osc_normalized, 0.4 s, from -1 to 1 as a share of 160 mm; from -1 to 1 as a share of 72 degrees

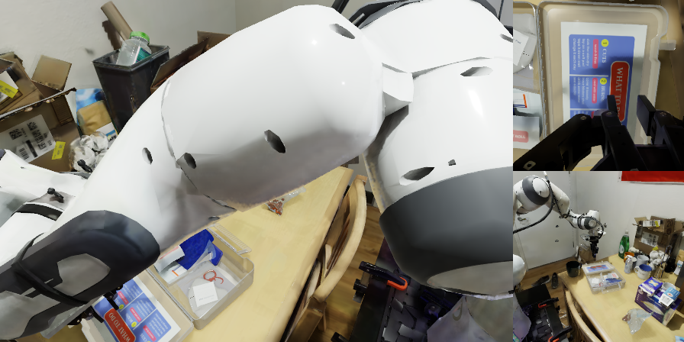R 604 279 125, -6 -13 -99, 24 96 -14, 27. Camera 214 420 673, 39 -70 -60, -88 -48 0

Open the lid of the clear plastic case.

[-0.033, 0.217, -0.244, -0.001, 0.003, -0.002, 0.39]
